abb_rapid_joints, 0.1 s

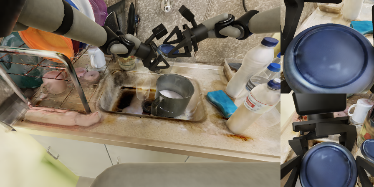R joints -93 30 -106 -56 89 -24 -72, 556 -55 207, -5 88 -47, 100 7 2, 84. L joints -97 22 -111 -72 92 -16 -36, 555 -43 152, 21 -83 -51, -97 -22 -4, 72. Torso joints 602. Base. Camera 65 60 462, 70 -2 -72, -1 -100 1
T_ROB_R: MoveAbsJ [-92.8,29.8,-105.9,-55.6,88.7,-23.6,-72.2], vmax, fine, tool0;
T_ROB_R: g_MoveTo 83.8;
T_ROB_L: MoveAbsJ [-96.5,22.4,-111.4,-71.6,91.6,-16.5,-36.3], vmax, fine, tool0;
T_ROB_L: g_MoveTo 71.9;
Set_torso [601.7];
Set_base [0.0,0.0,0.0];

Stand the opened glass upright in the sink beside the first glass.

T_ROB_R: MoveAbsJ [-94.0,30.2,-105.8,-55.9,89.0,-22.5,-72.8], vmax, fine, tool0;
T_ROB_R: g_MoveTo 68.1;
T_ROB_L: MoveAbsJ [-96.6,22.4,-111.4,-71.6,91.6,-16.5,-36.4], vmax, fine, tool0;
T_ROB_L: g_MoveTo 54.6;
